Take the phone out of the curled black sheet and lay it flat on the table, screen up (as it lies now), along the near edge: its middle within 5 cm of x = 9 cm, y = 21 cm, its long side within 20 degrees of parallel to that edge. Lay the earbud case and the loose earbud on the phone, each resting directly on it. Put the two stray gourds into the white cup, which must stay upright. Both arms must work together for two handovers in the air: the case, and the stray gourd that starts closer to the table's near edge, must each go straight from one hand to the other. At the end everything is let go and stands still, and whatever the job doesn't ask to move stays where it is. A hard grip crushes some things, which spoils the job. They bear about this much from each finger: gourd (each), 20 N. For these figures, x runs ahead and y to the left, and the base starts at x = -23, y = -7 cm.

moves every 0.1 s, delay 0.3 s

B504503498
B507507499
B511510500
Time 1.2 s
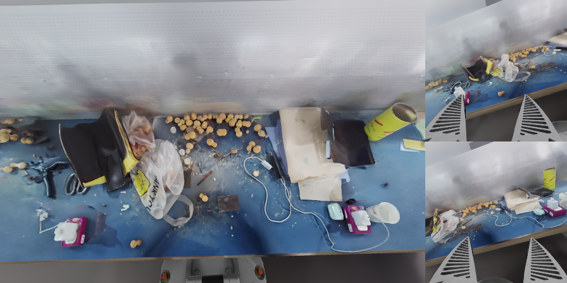C564 R563658193495539592596528494119e552616032 L433653190495537593595531493119e388590048 E500539

B514513500
B516515500
B517516500
B517516500
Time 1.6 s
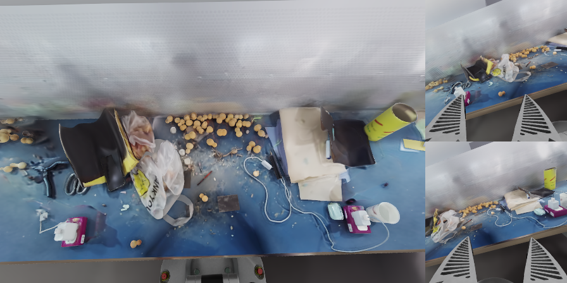C564 R562658194495539592596528494119e551616032 L432653191495537593595531493119e387590049 E500539

B517516500
B517516500
B517516500
B517516500
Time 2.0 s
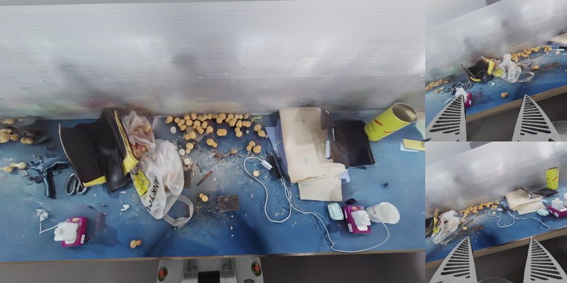C564 R559658197495539592596528494119e549616035 L429653194495537593595531493119e384590052 E500539

B517516500
B517516500
B517516500
B517515500
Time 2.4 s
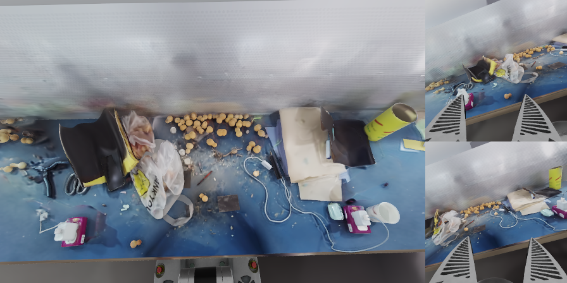C564 R555658201495539592596528494119e545616039 L425653198495537593595531493119e380590056 E500539

B517515500
B517515500
B517516500
B517516500
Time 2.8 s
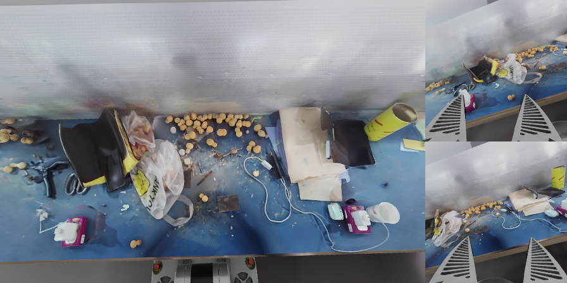C564 R552658205495539592596528494119e541616043 L422653202495537593595531493119e377590060 E500539

B517516500
B517516500
B516516500
B516516500
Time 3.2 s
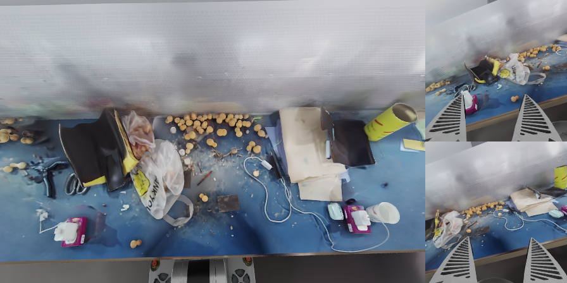C564 R548658208495539592596528494119e537616046 L418653205495537593595531493119e373590063 E500539

B517516500
B517516500
B517516500
B517516500
